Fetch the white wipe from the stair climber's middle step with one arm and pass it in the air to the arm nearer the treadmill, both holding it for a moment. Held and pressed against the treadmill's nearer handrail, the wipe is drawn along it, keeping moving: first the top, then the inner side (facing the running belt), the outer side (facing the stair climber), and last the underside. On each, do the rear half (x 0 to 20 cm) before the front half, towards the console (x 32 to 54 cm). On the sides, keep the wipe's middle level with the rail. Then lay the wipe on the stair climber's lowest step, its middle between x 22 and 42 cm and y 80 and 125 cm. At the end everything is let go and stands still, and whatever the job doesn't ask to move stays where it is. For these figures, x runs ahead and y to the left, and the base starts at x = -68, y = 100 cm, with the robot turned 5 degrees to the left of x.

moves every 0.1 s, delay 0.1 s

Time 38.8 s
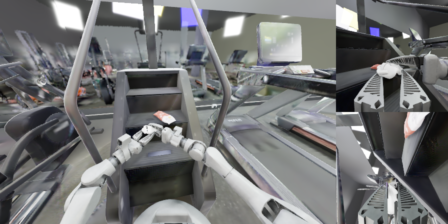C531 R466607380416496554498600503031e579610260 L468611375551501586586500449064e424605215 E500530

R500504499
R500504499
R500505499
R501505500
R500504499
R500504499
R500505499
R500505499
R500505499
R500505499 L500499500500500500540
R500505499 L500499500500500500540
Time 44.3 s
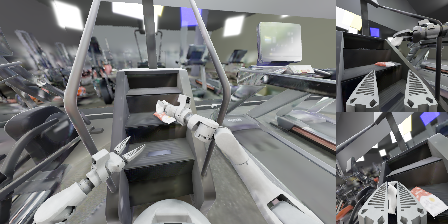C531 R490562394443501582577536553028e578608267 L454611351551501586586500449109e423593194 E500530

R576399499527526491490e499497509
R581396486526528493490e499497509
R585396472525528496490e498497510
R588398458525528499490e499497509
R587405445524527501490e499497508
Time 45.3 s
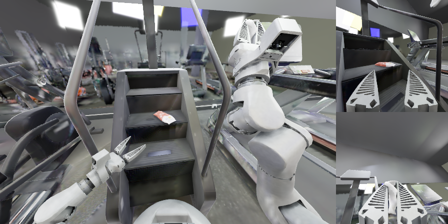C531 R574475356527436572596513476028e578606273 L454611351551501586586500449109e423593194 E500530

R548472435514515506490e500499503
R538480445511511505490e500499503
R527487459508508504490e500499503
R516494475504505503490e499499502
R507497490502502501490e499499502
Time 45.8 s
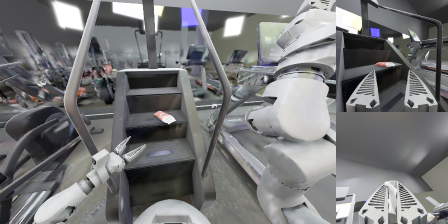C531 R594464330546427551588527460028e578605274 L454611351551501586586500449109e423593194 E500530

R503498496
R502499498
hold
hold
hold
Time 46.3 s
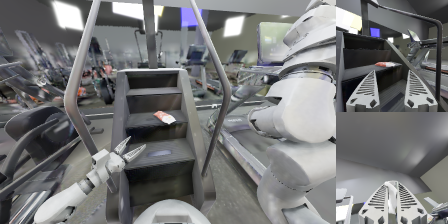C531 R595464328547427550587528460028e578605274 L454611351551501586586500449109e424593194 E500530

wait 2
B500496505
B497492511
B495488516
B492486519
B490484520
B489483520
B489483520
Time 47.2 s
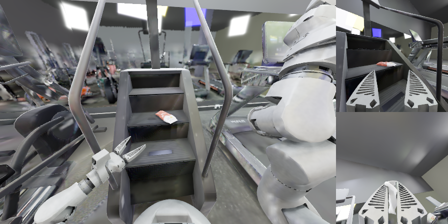C530 R597461324547427549587528459028e579602271 L456608349551501586586500449109e424590192 E500530

B489483520
B489483520
B489483520
B489483520
B489483520
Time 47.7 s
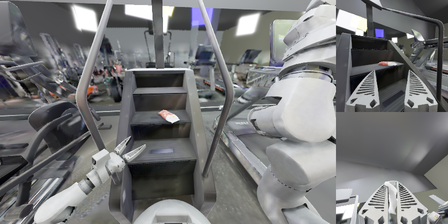C531 R595460321547427549587528459028e578602267 L455607346552501586586500448109e422590189 E500530

B488483519
B488483519
B488483520
B488483520
B489483520
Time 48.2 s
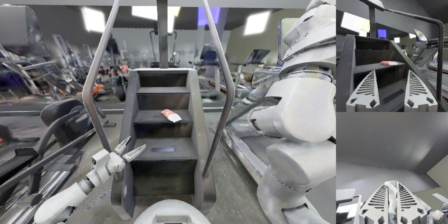C529 R596461329546427550587528460028e580602275 L455608351550501586586500450109e426591194 E500530

B489483520
B489483520
B489483520
B488484520
B488484520
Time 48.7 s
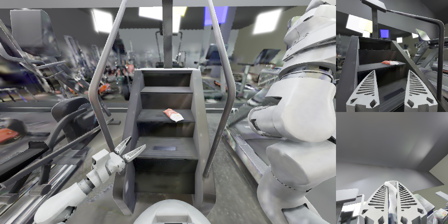C530 R596462326547427549587528460028e579604272 L455609349551501586586500449109e424592192 E500530

B488484520
B488483520
B488483520
B488483519
B489483520
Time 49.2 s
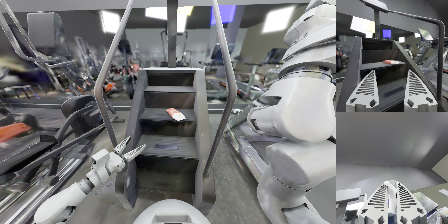C530 R597461328547427549587528459028e580603274 L456609352551501586586500449109e425591195 E500530

B489483520
B489483520
B488484520
B488484520
B488484520
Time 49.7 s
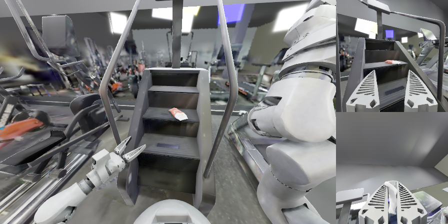C530 R594461325547427549587528459028e576603271 L453608350552501586586500448109e421591193 E500530

B488483520
B488483520
B488483520
B488483519
B488484519
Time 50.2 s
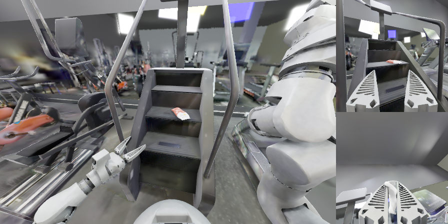C530 R596460327547427549587528459028e578602273 L455608351551501586586500449109e423590193 E500530

B488484520
B488484520
B489484520
B489483520
B489483520
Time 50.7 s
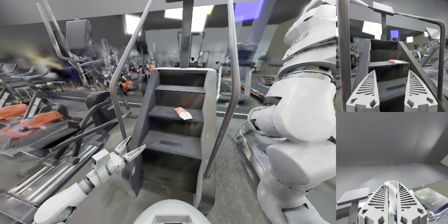C530 R599464329547427549587528460028e582605275 L458611352551501586586500449109e428593195 E500530

B488483520
B488484520
B488484520
B488484519
B488484520
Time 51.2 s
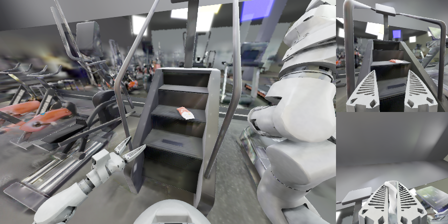C530 R593461329547427550587528460028e576603275 L452609352550501586586500450109e422591195 E500530

B488484520
B488484520
B488484520
B488484520
B488483520
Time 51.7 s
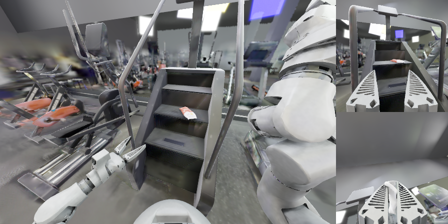C530 R596461327546427550587528460028e579602273 L455608349550501586586500450109e425591192 E500530

B488483520
B488483520
B488484519
B488484520
B488484520
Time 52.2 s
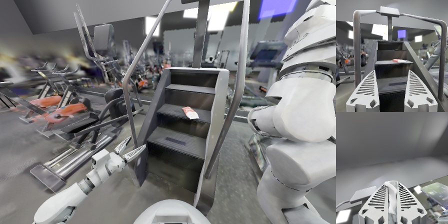C530 R596460328547427549587528460028e579602274 L455607351551501586586500449109e425590193 E500530

B488484520
B488484520
B488484520
B488484520
B488484520
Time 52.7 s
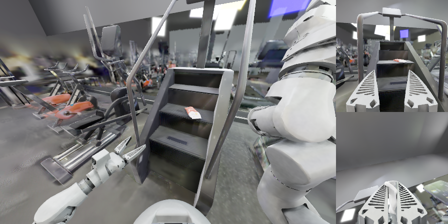C530 R595461325547427549587528459028e578602271 L455608349552501586586500448109e422590193 E500530

B488484520
B488484519
B488484519
B488484520
B488484520
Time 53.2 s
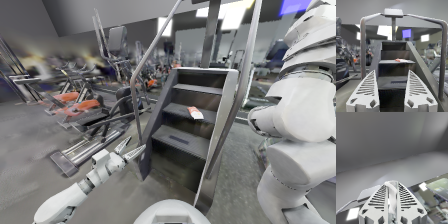C530 R598465328546427550587528460028e581606274 L457612350550501587587500450109e427594193 E500530

B488484520
B488484520
B488485520
B488485520
B488485520
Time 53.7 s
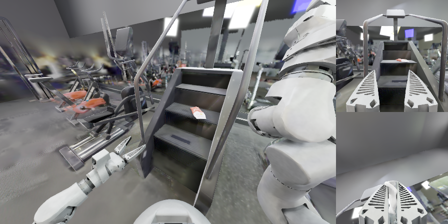C529 R599457327547427550587528460028e582599273 L458604350551501586586500449109e428587193 E500530

B488485520
B488484519
B488484520
B488484519
B488484520
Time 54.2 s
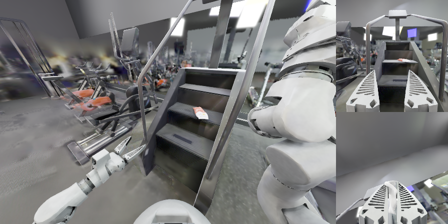C530 R594463328547427550587528460028e577605274 L453611351551501586586500449109e423593194 E500530

B488484520
B488485520
B488485520
B488485520
B488485520
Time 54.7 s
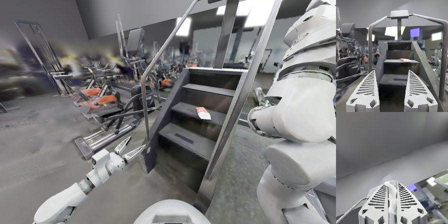C529 R600457329547427549587528459028e583599275 L460604352551501586586500449109e428587195 E500530

B488484520
B488484520
B488484520
B488485520
B488485520
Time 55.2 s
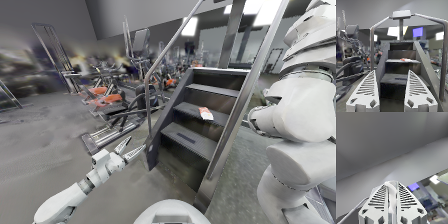C530 R594460326546427550587528460028e578601272 L453607348550501587587500450109e424589190 E500530

B488485520
B488485520
B488484519
B488484520
B488484520
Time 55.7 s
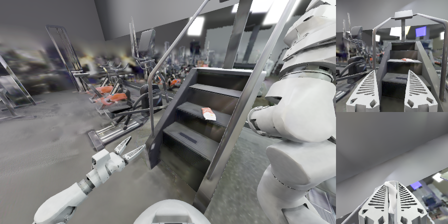C530 R593460324547427550587528460028e576601270 L452607347550501586586500450109e422590190 E500530

B488484520
B489484520
B489484520
B489484520
B490484520
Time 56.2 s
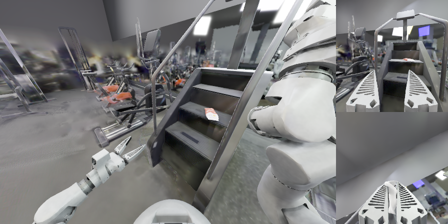C530 R594462327546427550587528461028e578604273 L453609349550501587587500450109e424592192 E500530

B492487514
B495490508
B498494504
hold
hold
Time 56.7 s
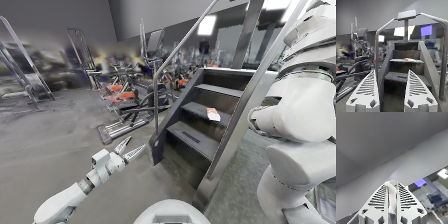C530 R596463324547427549586528459028e578604270 L455610349552501585585500448109e422592192 E498529

hold
hold
E200445
E200445
E241474
E315497
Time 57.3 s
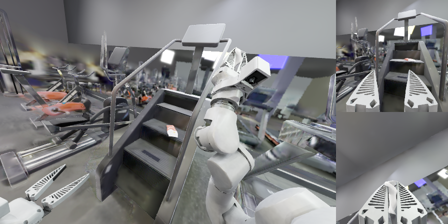C519 R562466351529427562595528489028e563608294 L421613328521501598598500479109e441596169 E474520

E386497
E458497
E495497
hold
R503498501500501501490e496498502
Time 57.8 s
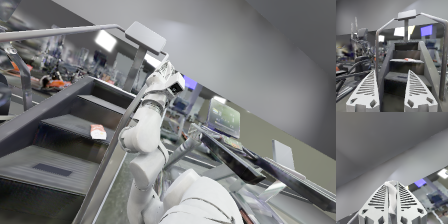C505 R482463364485427566582528550028e517604320 L384610260457501590590500543109e497593147 E441520

R512493504501504502490e492496504
R527485507502509505490e488493508
R541479510503514508490e482489512
R554474511503517510490e478485515
R567472510503520512490e474481518
R580472507503524515490e472477520
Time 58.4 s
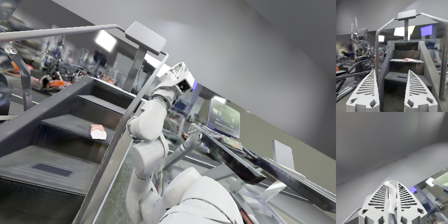C505 R502455369509424564587537532028e511600324 L384610260457501590590500543109e497593147 E441520

R591475503503527517490e471473522
R600480497502529518490e470468523
R606489489500530520490e469463524
R609499482497531522490e469457524
R610510476495532523490e471453524
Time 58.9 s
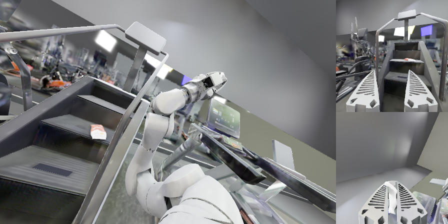C505 R552446368560434545577563488028e497586335 L384610260457501590590500543109e497593147 E441520

R607522471493532524490e474450522
R600533467490531525490e477448520
R591541465487530525490e480444519
R581548464484528525490e484442517
R568551466482524525490e487441514
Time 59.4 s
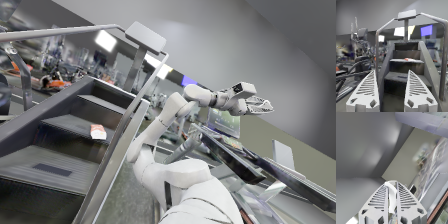C505 R603463351596473506525578442028e486561345 L384610260457501590590500543109e497593147 E441520

R558553469481521525490e491440512
R549553474479518525490e495440510
R540551479478515524490e499442507
R533547485478511523490e502445505
R527542491478507521490e505448503
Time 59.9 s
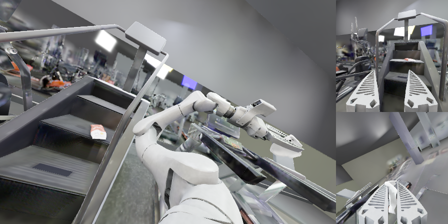C505 R629489336596510473472548417028e483534350 L384610260457501590590500543109e497593147 E441520

R523539498478504520490e506451500
R519535504479502518490e508455499
R516529508482499516490e509459498
R513524510484498514490e509464497
R511522512486497512490e510469497
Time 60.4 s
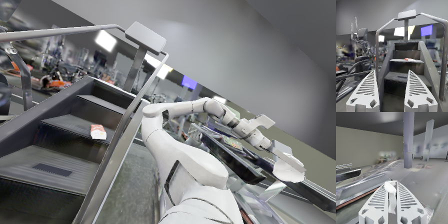C505 R639506335588525460458503409028e487513351 L384610260457501590590500543109e497593147 E441520

R510519513488496510490e509474497
R507514511491496508490e508479497
R505510509494497506490e506484498
R503506506497499504490e504490499
R501504503e502495500
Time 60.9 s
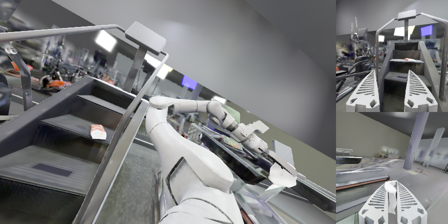C505 R642513340587529460464481408028e490503349 L384610260457501590590500543109e497593147 E441520

R500503499
R500503498
R500502498
R500502498
R500502499
hold
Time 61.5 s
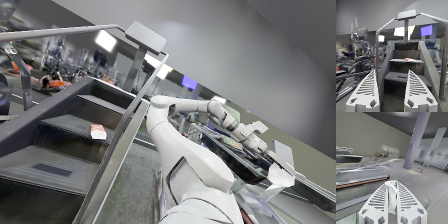C505 R642513340586530460465480409028e491502350 L384610260457501590590500543109e497593147 E441520

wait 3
R499502512499499499490e500503501
R496510539e503505504
R492518560500498499490e505506506
R491516551500497500490e504506505
R495506524e501504502
R499500506
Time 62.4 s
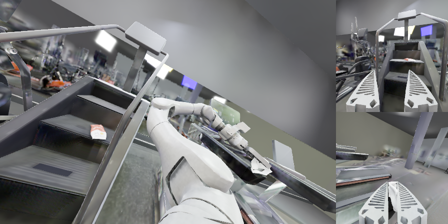C505 R639520358587531462467479408028e493504351 L384610260457501590590500543109e497593147 E441520

hold
hold
hold
R500501502
R500502502
